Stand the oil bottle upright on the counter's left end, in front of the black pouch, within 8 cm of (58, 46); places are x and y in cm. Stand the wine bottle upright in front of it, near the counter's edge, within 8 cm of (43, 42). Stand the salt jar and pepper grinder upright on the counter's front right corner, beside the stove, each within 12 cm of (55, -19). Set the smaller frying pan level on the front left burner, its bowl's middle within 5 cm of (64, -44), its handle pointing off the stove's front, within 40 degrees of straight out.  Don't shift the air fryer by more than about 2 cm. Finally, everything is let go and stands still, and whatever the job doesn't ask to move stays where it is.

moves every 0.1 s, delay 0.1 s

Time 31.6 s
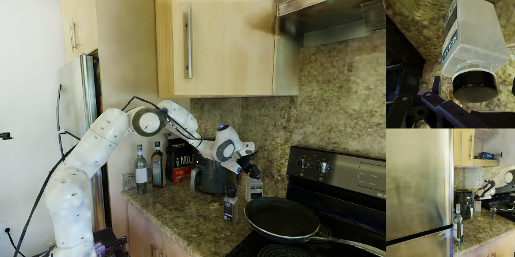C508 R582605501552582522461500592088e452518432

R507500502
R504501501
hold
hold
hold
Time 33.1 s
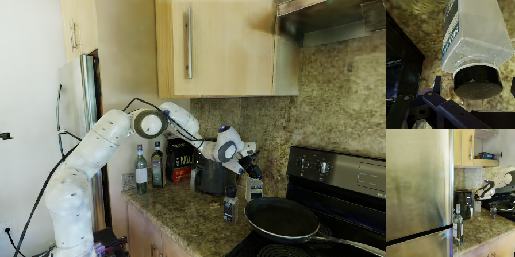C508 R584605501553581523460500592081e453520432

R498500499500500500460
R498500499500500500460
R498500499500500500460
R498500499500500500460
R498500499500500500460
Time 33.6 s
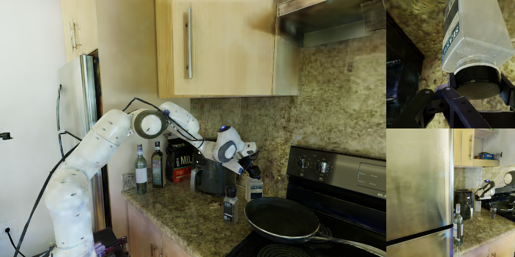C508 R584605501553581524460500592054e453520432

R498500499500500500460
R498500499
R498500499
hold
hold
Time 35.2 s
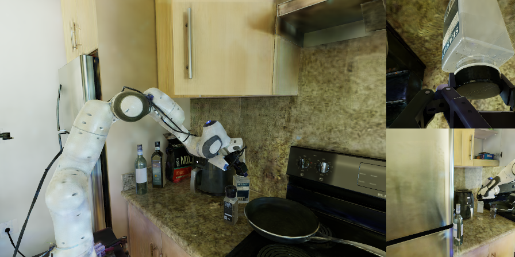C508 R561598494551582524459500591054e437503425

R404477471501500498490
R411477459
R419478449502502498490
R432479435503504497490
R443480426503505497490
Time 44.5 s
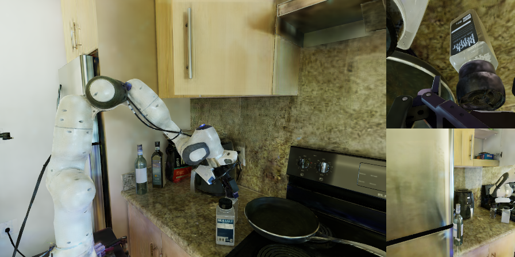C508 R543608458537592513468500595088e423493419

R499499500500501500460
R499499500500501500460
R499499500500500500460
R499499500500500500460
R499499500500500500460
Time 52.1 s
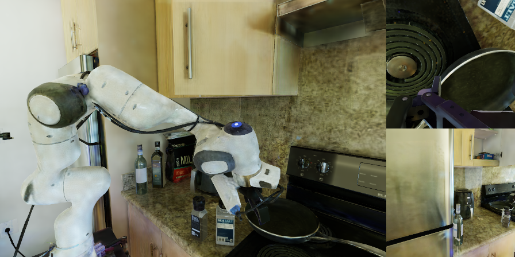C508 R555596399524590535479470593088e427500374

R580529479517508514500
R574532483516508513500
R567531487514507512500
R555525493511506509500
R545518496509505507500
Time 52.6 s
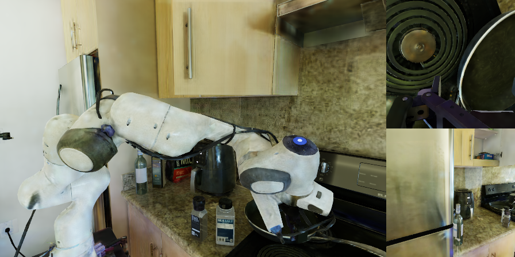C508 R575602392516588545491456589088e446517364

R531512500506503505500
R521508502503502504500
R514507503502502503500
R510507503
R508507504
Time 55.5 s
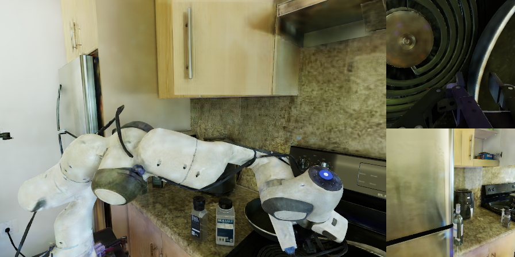C508 R584620399510585551496449586036e460535365

R506504499
R506503498
R506503499
R506503499
R505503499
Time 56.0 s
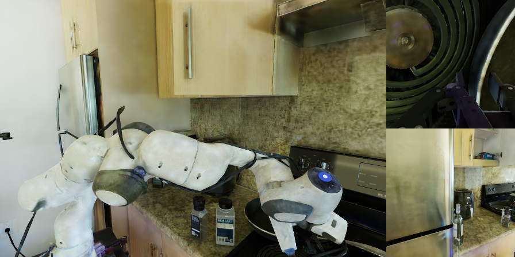C508 R585620399511585551496449586036e460536365

R503503500
R502502501
hold
hold
hold
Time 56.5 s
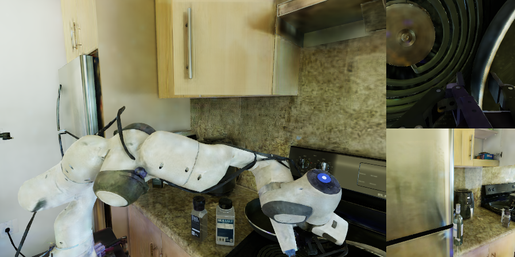C508 R586621399513585550496450586036e460536365

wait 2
R500500499500500500464
R500500499500500500464
R500500499500500500466
R500499500500500500476
R500499500500500500485
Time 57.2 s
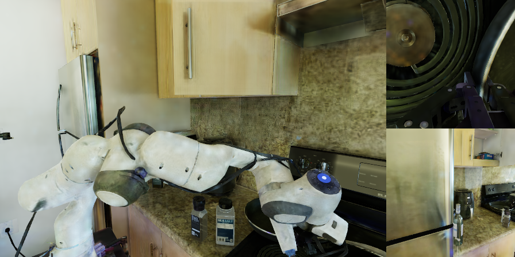C508 R586621399513586550496450586012e460536365

R500499500500500500492
R500499500500500500492
R500499500500500500492
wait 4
R499491500
R499483500
R499476500
R498469499500501500492
R498469500
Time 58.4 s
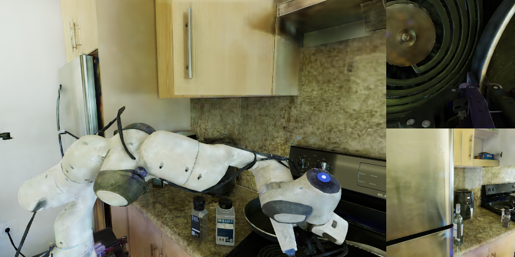C508 R586620399513586550497450587008e460536366

R497472500
R496476502
R497479502
R496480502
R496480502
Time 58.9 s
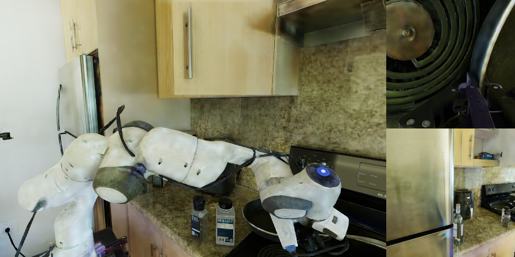C508 R586618398513587548497452587009e460534366

R497481503
R498484503
R498490504
R499496504
R499501503
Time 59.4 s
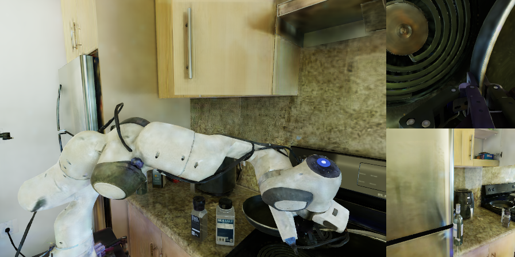C508 R586612398513586549497451587009e458532366

R499503502
R500503501
R501502501
R502501500
R503500500
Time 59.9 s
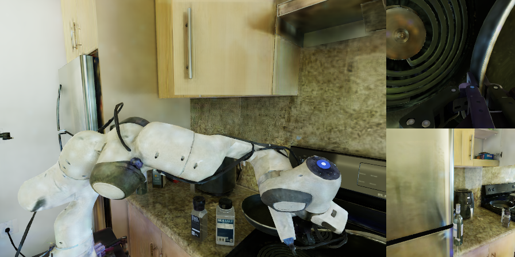C508 R585613399513586550498450587009e458532366

R503500500
R503500500
R503500500
R503500500
R502500500
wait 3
R497497498500504500492
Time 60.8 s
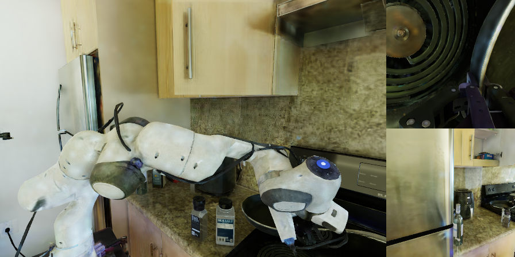C508 R585613399513586550497450587009e458532366

R494492495500507500492
R485492489500516500492
R474491483499523501492
R463493479498529502492
R454496476497532504492
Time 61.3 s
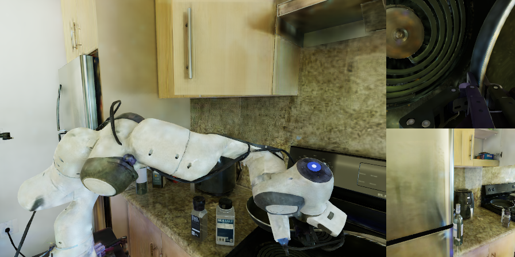C508 R585611396525583550511447584009e452526364

R449498476497534505492
R447500475496534505492
R448500475496535504492
R449499475496535503492
R451498475496536503492
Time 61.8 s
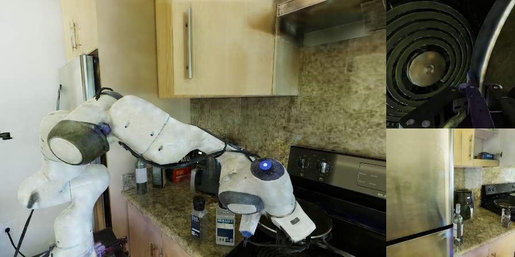C508 R574611389539583539542446573009e440512365

R452496474496536503492
R451495471496536502492
R450493467495536501492
R447493463495536501492
R444492461494535501492
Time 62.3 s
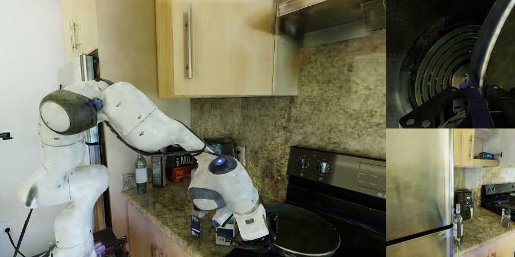C508 R557613381549585519572448545009e430499377

R450496465494530500492
R457499470494526499492
R472503480495518498492
R484507487496511498492
R495505491496506497492
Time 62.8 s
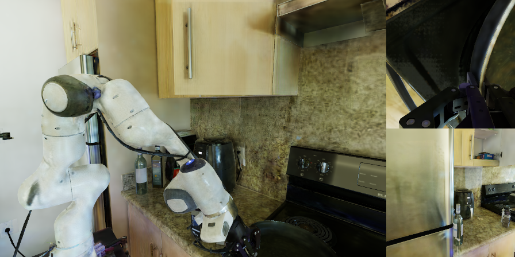C508 R542619373550587502584451523008e425494386

R500504493497503497492
R502504493497501498492
R502505493497501498492
R503504493
R502502494
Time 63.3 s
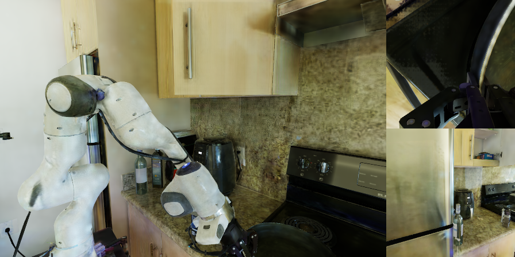C508 R541620373551586500584450522008e426494387

R502502495
R502502495
R502502495
R501502495
R501502495
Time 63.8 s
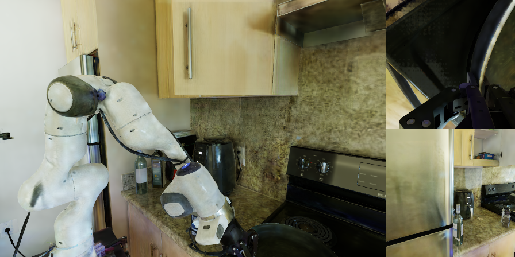C508 R542620372551586499584450522008e427494388

R501501497
R500501498
hold
hold
hold
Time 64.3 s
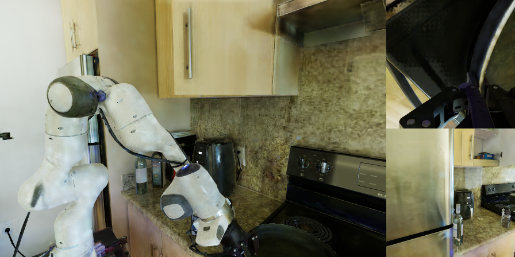C508 R542620371552585498583450523008e427495387

hold
R499501500500499501540
R499500500500499501540
R494492501501499501540
R488486501501499502540
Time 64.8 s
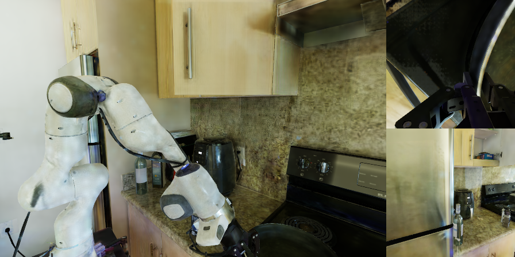C508 R542620371553585497583449523022e427494387

R483474501501499501540
R476473501500499503540
R471468500499500504540
R468473503499499505535
R465470505499498506527
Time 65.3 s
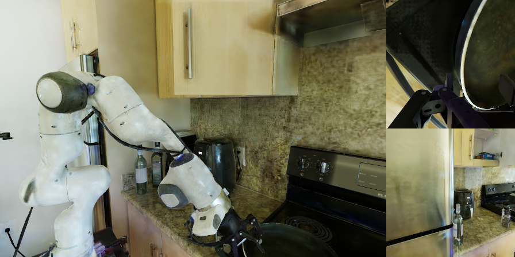C508 R541609370556583498581446521065e419491391

R465466508499498505518
R472465508499498504510
R479467508498498502500
R484479508499498502500
R487491508
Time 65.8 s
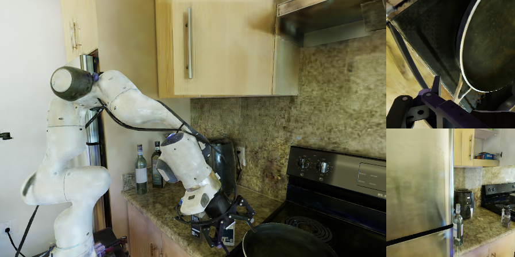C508 R533596370553585496583449522088e410489415

R489502508502498502500
R490507508503498502500
R492508508503498502500
R493507509503498502500
R494505507503498501500
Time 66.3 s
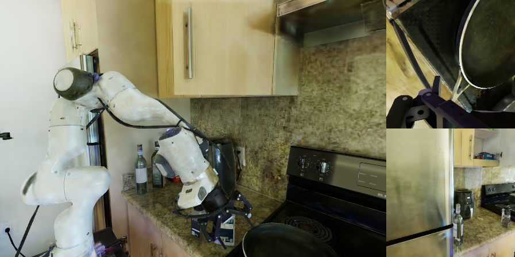C508 R531596370552585497583450523088e407489421

R496503505
R498501503
hold
hold
hold
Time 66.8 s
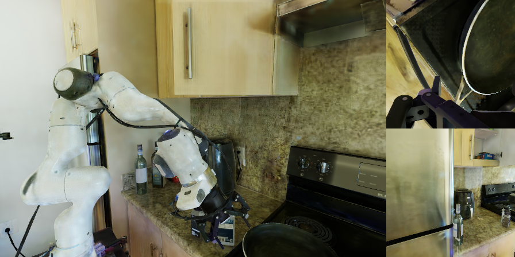C508 R530596372552585499583450523088e407490421

hold
hold
hold
hold
hold
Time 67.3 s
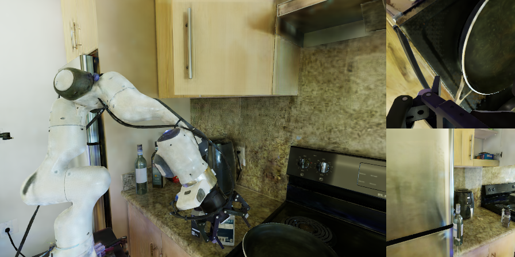C508 R530596372552585499583450523088e407490421

hold
hold
hold
hold
hold
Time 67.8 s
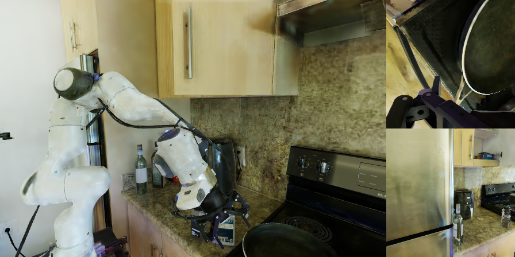C508 R530596372552585499583450523088e407490421

hold
hold
hold
hold
hold
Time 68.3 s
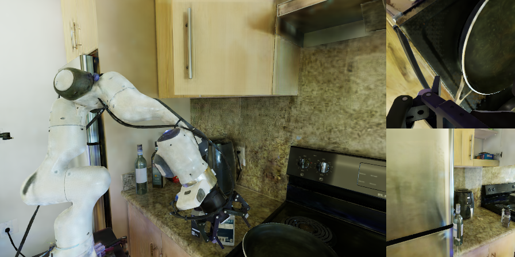C508 R530596372552585499583450523088e407490421

done
